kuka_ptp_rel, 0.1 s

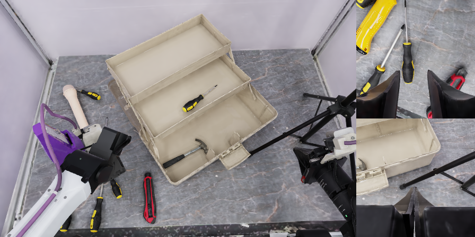R joints 0 28 40 -31 -12 -4, 229 -265 246, 92 22 -31, 23 -97 0, 0. L joints -24 72 52 -53 -24 -48, 235 247 104, 40 25 -88, 47 -88 -4, 34. Camera 28 37 842, 45 0 -89, -3 -100 -1

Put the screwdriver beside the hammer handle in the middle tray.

L: PTP_REL {A1 0.04, A2 -0.03, A3 0.05, A4 -0.01, A5 0.02, A6 0.08}
L: GRIP(34.4)
